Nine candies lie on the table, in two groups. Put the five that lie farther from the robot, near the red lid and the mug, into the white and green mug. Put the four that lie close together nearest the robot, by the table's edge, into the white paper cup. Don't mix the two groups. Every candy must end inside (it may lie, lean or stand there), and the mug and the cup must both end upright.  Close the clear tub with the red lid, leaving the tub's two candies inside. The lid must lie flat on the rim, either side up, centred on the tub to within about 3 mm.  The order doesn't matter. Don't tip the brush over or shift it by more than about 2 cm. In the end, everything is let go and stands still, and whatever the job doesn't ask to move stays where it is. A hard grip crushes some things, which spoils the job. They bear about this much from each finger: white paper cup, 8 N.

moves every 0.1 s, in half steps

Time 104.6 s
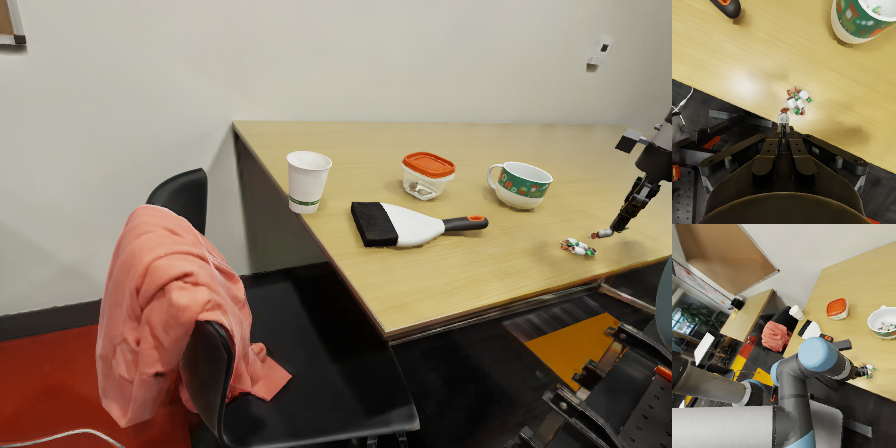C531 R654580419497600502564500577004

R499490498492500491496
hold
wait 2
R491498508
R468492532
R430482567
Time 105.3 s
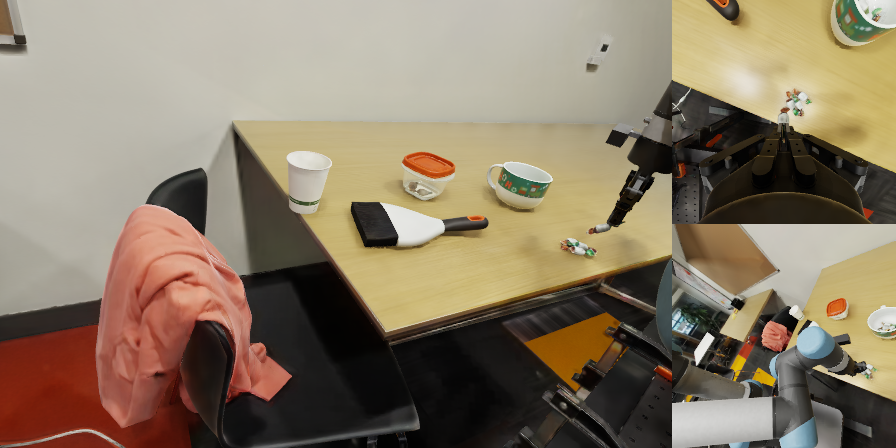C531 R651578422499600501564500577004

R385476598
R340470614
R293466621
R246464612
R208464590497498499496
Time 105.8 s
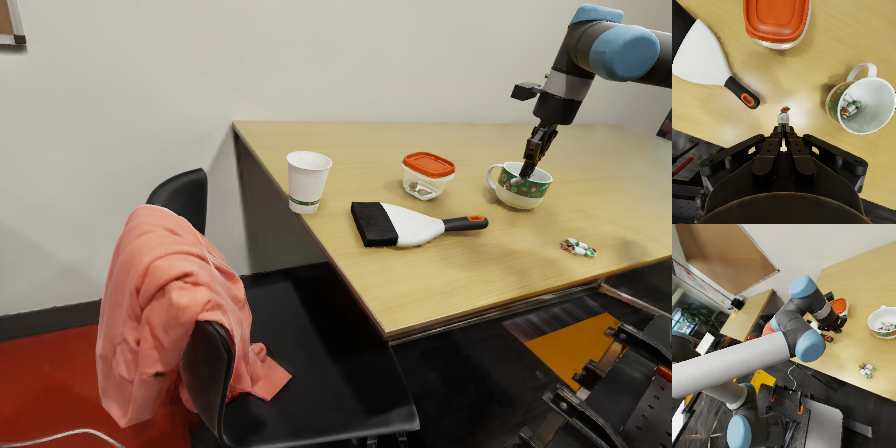C531 R607570448499600501564500577004

R305478549
R289480526
R254476505
R282480502
R289482478
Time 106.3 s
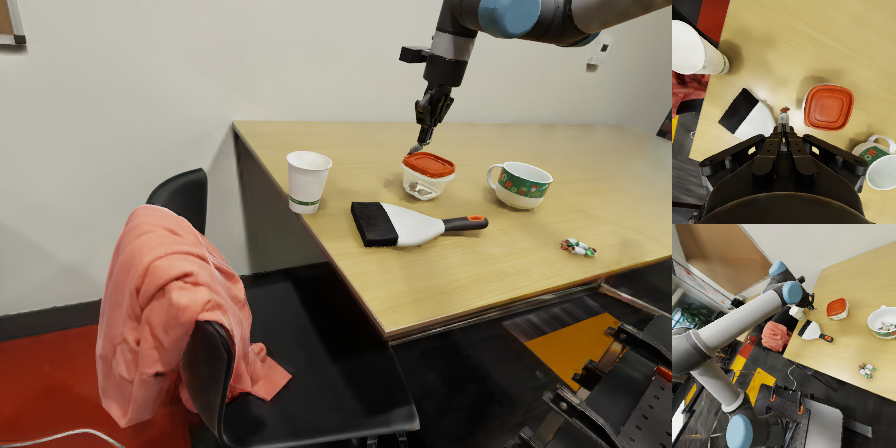C531 R556563453499600501564500577004

R275484453
R301486457
R332492444
R343490438
R320488423499500498496
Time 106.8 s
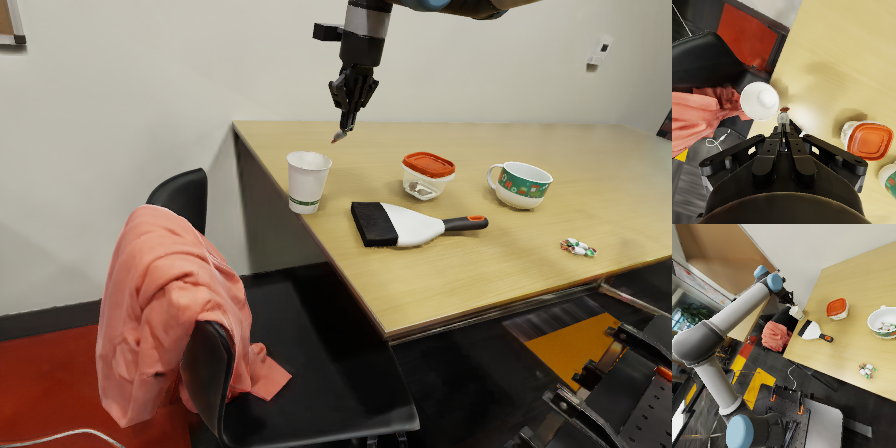C531 R512559441499600501564500577004

R391498447
R453504474
R489506493
R501506497
R502506499
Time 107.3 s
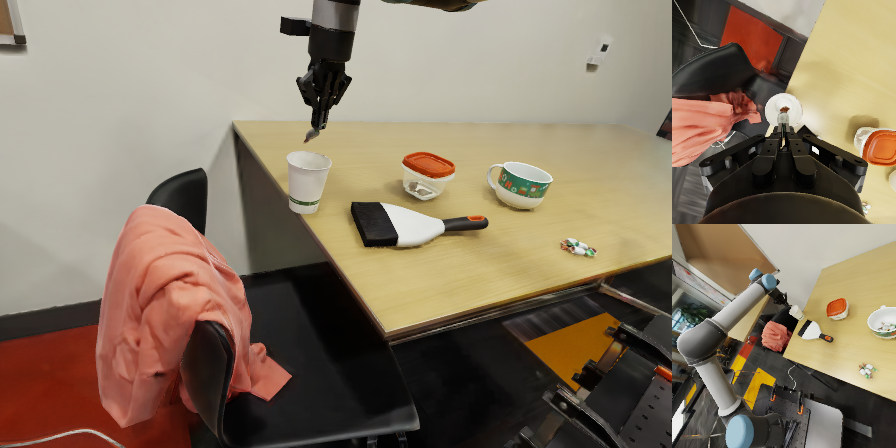C531 R503558436500600500564500577004

R500504500
hold
hold
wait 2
R500514500
R500526500
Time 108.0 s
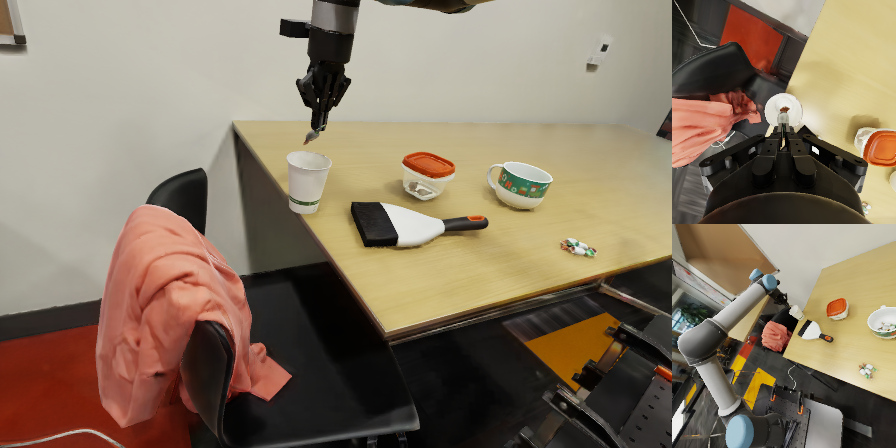C531 R502560436500600500564500577004

R502534499
R501532497
R501534497
R500536500
R502536499
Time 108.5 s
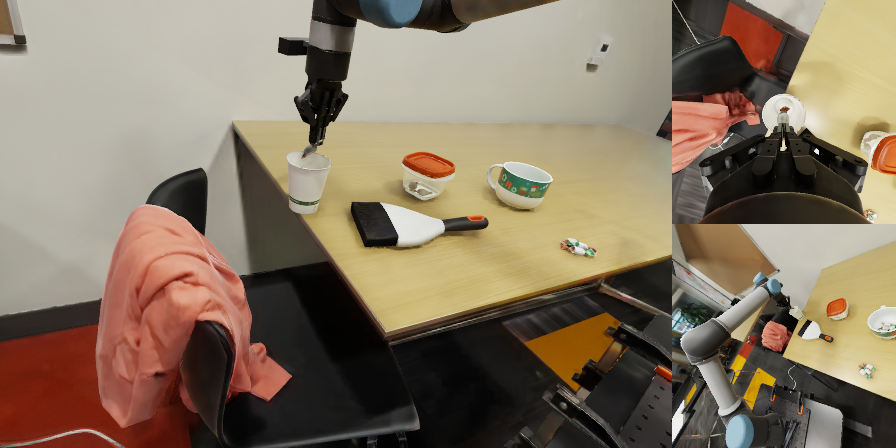C531 R502567436500600500564500577004

R502536499
R502536499
R502536499
R502536499
R502536499
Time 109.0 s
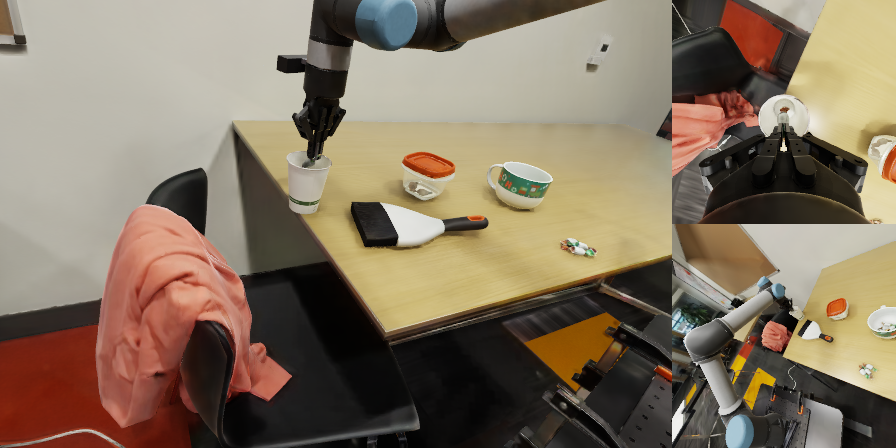C531 R502574436500600500564500577004

R502536499
R502536499
R502536499
R502536499
R502530499
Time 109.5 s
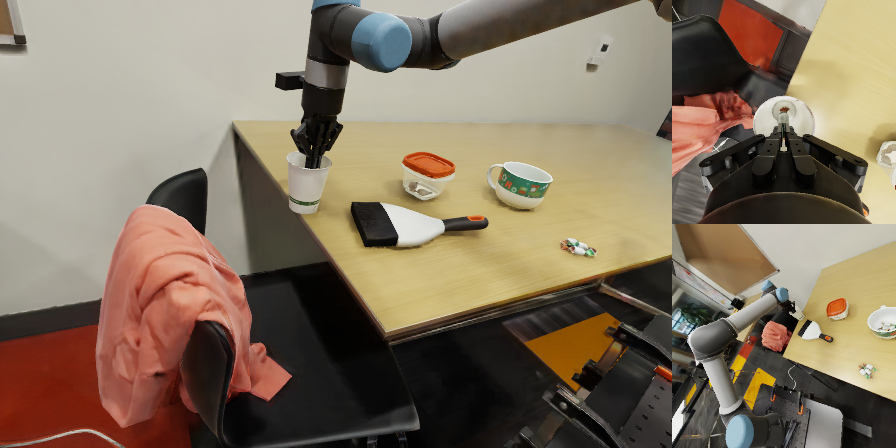C531 R502582436500600500564500577004

R502524499
R502518499
R502514499
R502508499
R502504499
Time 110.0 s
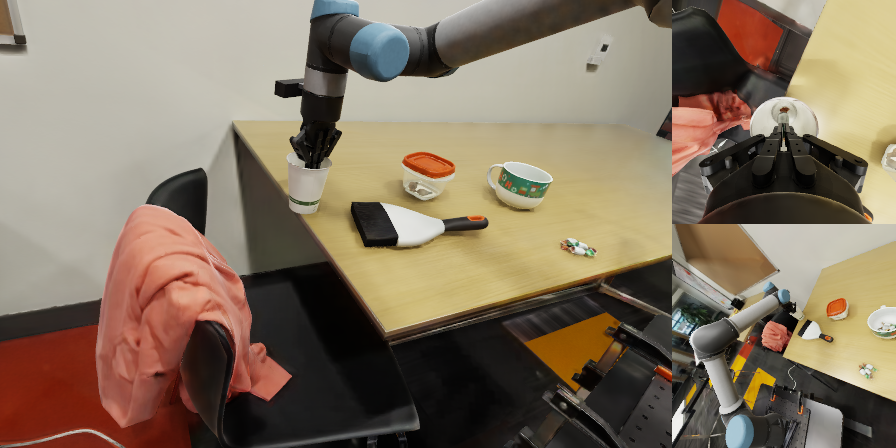C531 R502585436500600500564500577003

R502502499499500498514
R502502499499500498509
R502502499500500500509
hold
R500486500500504500500
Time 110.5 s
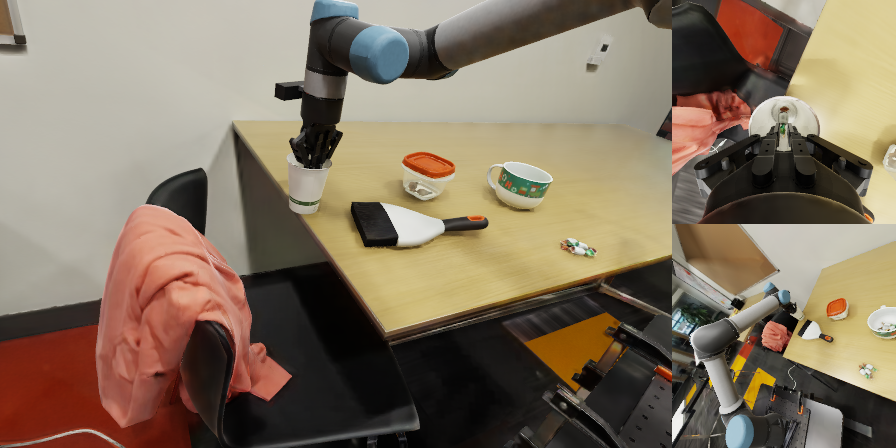C531 R503586435500600500564500577013

R498470501500508500500
R498462501500510500500
R498460501501510502500
R499458503501516502500
R499456503503524501500
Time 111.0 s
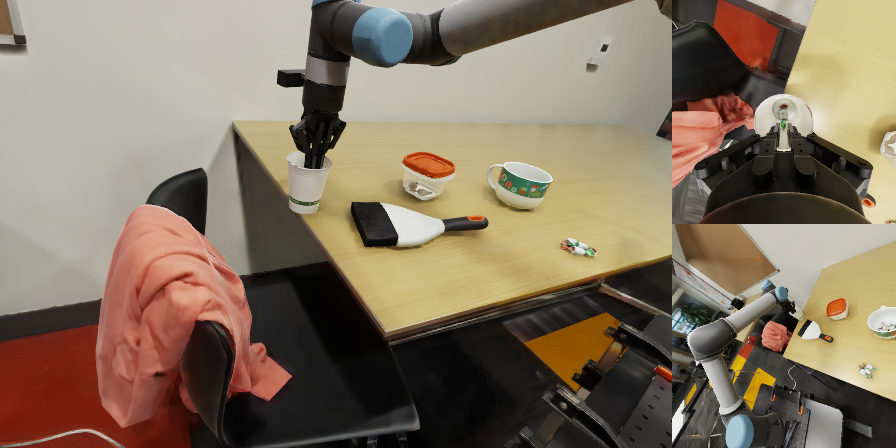C531 R503579435500600499571500570013

R498456504503528501500
R498456504503528501500
R497456502501528502500
R498460501501526502500
R498470501501516502500
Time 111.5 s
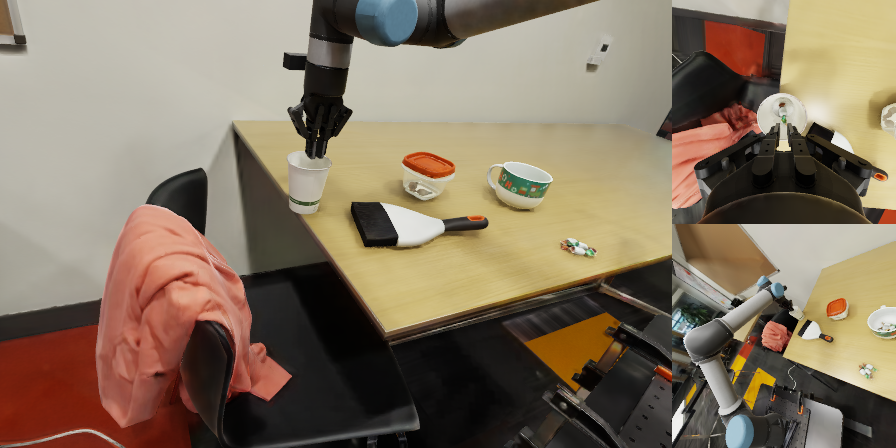C531 R503572435501600499584500554013

R498482504
R498488504
R498488504
R499490503
R499490503
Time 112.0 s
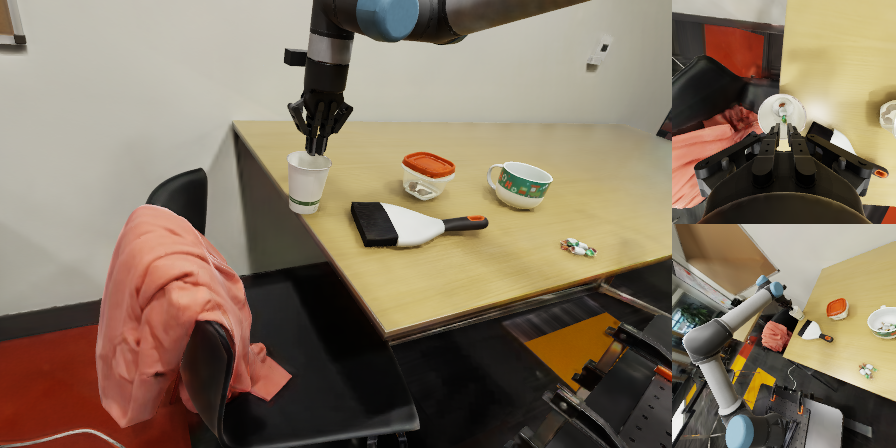C531 R503571435500600500585500553013

R499494503
R498496501
R500496500
hold
hold
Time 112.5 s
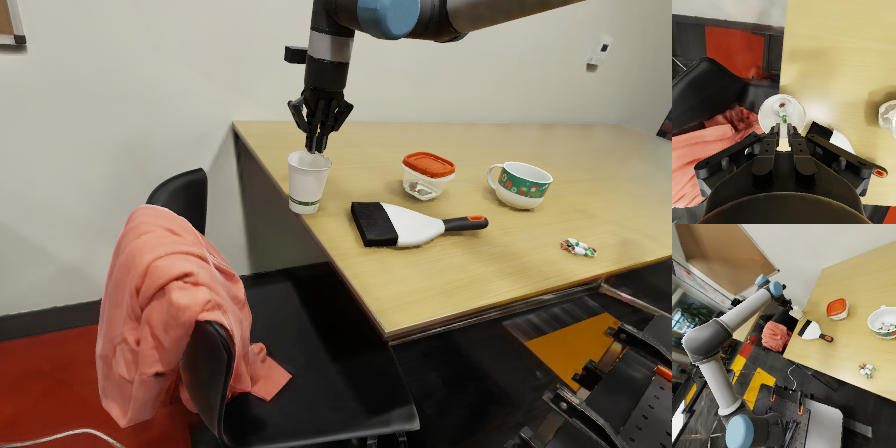C531 R503570436500600500585500553013

hold
hold
R517502509
R563506533500506500500
R631512564500516500500
R700518584500524500500
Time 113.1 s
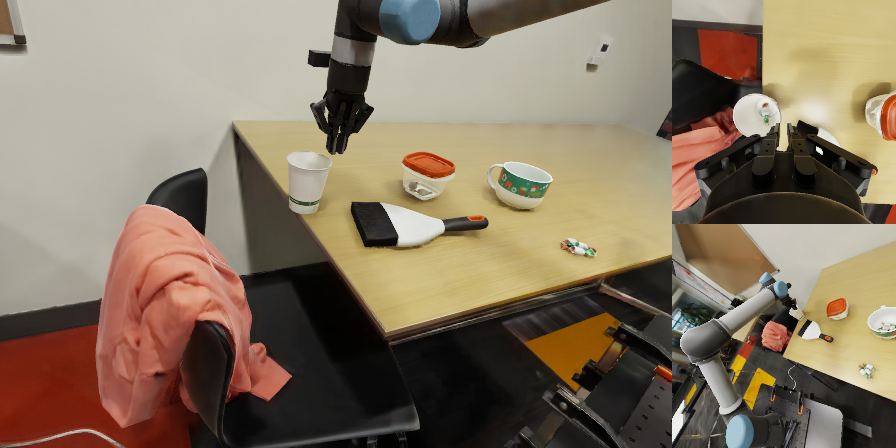C531 R517572443500600500588500548013

R760522589500530500500
R808526575500536500500
R709520540499526498500
R724520517500526500500
R762526495500530500500
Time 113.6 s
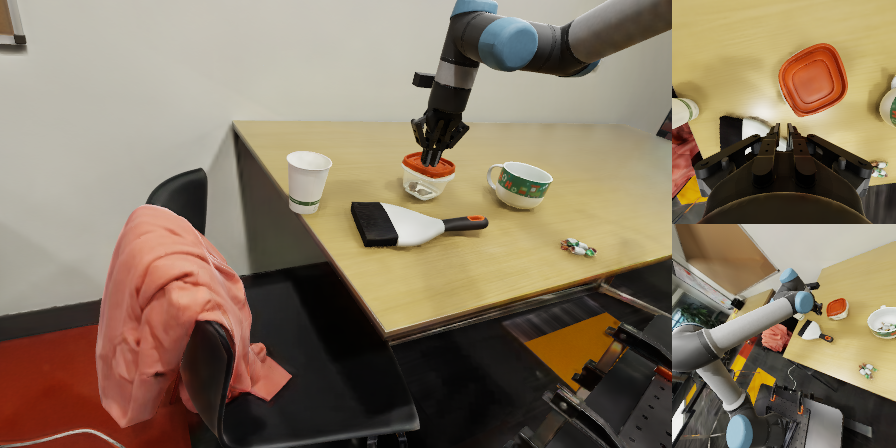C531 R573576455500600500596500526013

R731522493500528500500
R719522467500528500500
R736526437500532500500
R705524440500528500500
R677520427500526500500
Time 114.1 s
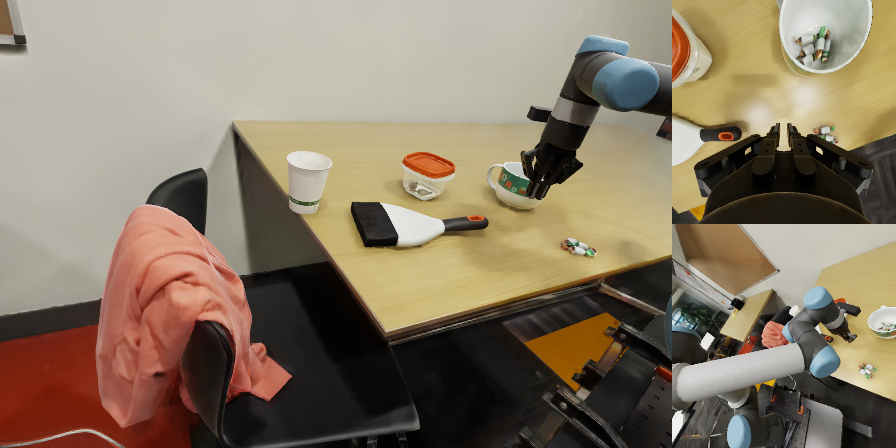C531 R625582445500600500600500503013

R672522406500528500500
R711530370500536500500
R658524382499530498500
R610518403499522498500
R563512437498512501500
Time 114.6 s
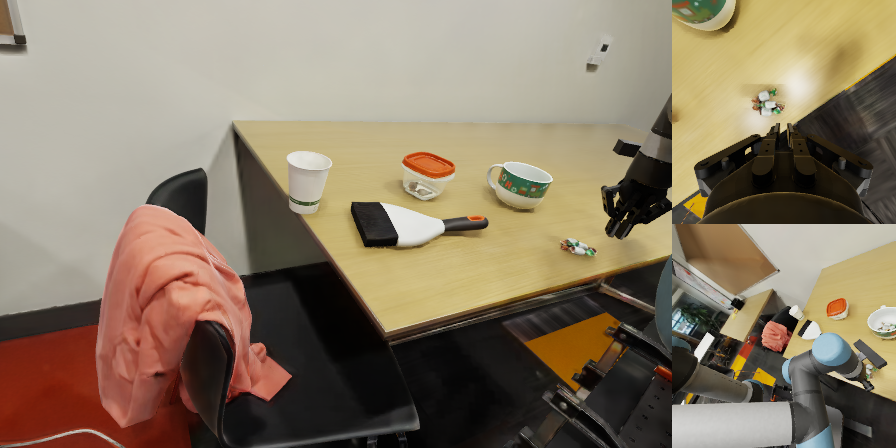C531 R660587422500600500598500481013

R525506472
R505504493
hold
hold
hold
R503510505499500498489
